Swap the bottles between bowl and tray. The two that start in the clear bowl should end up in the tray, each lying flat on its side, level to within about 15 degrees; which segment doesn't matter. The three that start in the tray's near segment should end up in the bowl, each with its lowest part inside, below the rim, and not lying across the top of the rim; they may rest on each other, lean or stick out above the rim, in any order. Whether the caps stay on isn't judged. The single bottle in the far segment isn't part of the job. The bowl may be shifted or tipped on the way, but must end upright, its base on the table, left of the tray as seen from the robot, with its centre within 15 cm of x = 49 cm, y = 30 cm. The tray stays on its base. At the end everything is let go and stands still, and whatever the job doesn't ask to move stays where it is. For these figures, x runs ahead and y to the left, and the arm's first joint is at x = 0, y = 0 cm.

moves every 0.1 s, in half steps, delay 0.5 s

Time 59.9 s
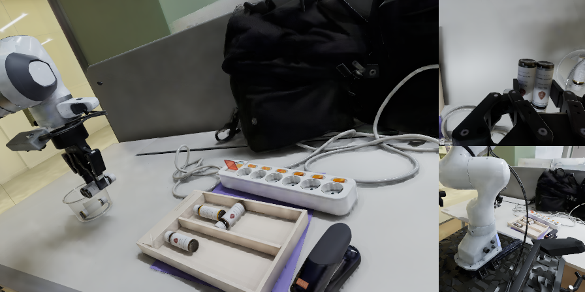C522 R400563396500600500417500555046e409414316

R474500524
R463502531
R478500516
R489498511
R487498513
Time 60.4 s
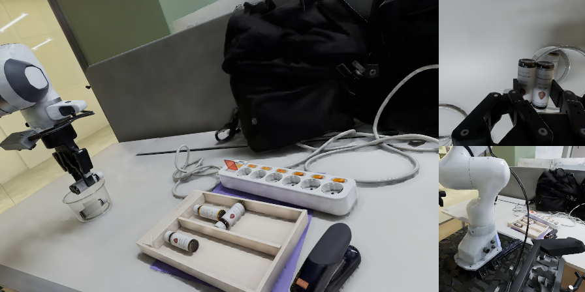C522 R388564405500600500417500555046e404419321

R481500514
R483502512
R489500509
R489498511
R487498511
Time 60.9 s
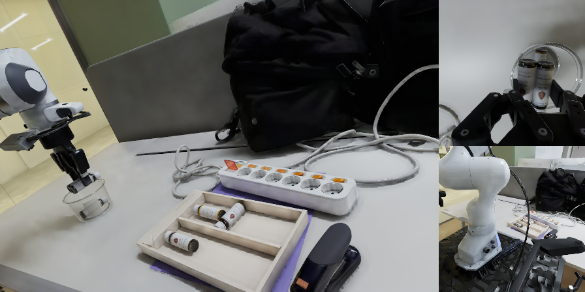C522 R382564410500600500417500555046e402422324

R487498511
R493498505
R498496502
R500496500
R500496500
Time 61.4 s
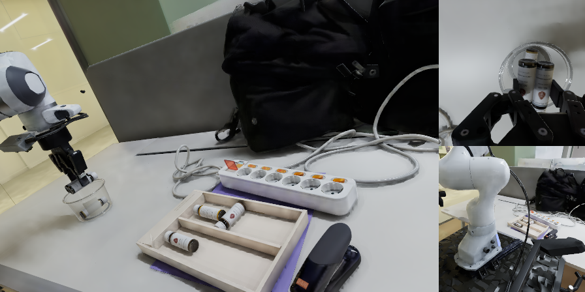C522 R379566413500600500417500555046e401424325

R498496500
R498496500
hold
hold
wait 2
R500524498
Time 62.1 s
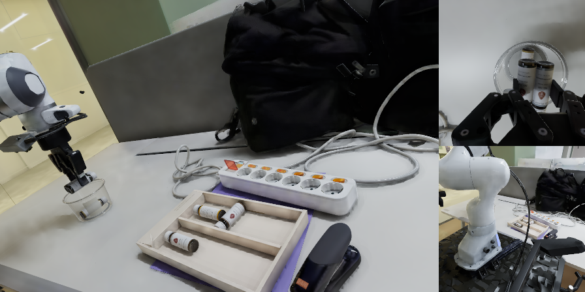C522 R377566414500600500417500555046e400425326

R500544496
R500546500
R500534504
R500522504
R500524502
R500522504
R500516504
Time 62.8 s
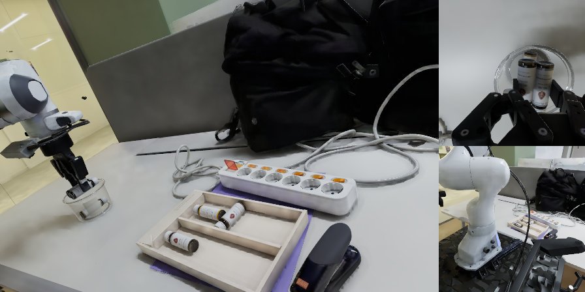C522 R377571413500600499417501555046e400427328

R500514504
R500516504
R502516504
R502512504
R500508502
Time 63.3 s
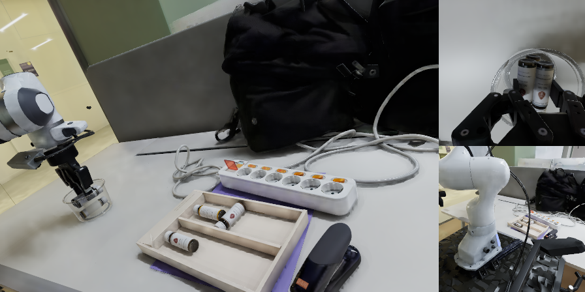C522 R377577413500600500417500555046e399432331

R500504502
R500504502500500500514
R502502504500500500508
R502502504500500500508
hold
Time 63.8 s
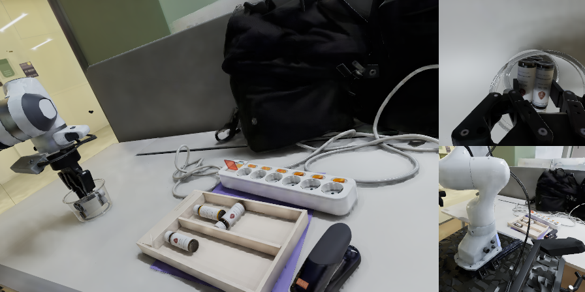C522 R377580413500600500417500555046e399434332

hold
hold
hold
hold
hold
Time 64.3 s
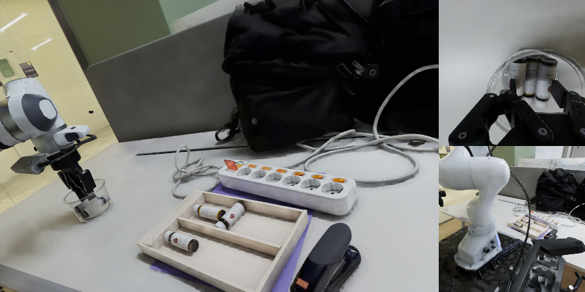C522 R377580413500600500417500555054e399434332

R500478500
R500456500
R500424496
R501408494
R499406494500500500535
R499410494500500500535
R499438492500500502532
R501458494498500502523
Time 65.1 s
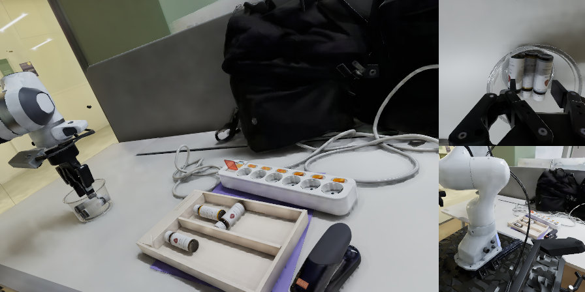C522 R377574414500600500417500555054e399430330

R502486496498500500514
R500496498500500500505
hold
hold
hold
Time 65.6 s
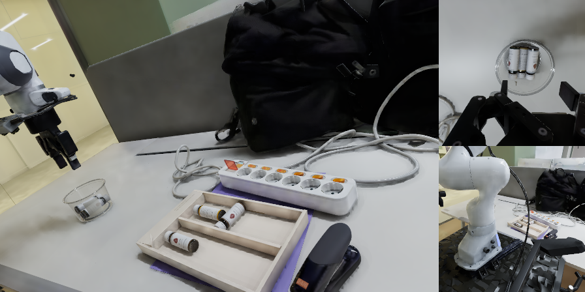C522 R377553414500600500416500555079e401419320

hold
hold
hold
hold
hold
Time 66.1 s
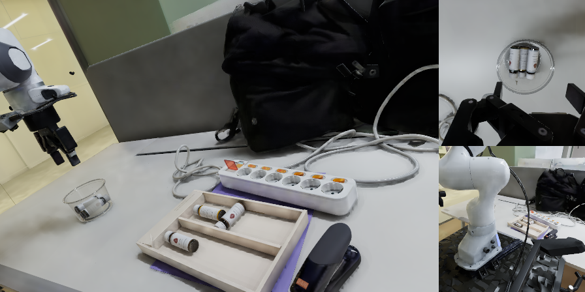C522 R377552414500600500416500555088e401418320

hold
hold
hold
hold
hold
hold
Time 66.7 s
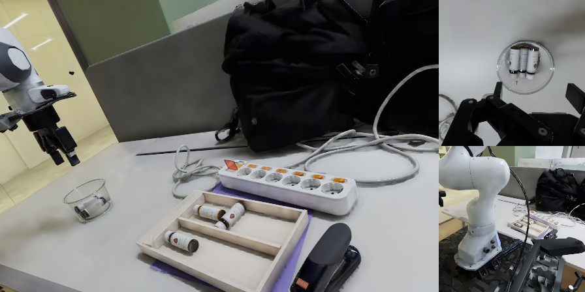C522 R377552413500600500416500555088e401418320

done
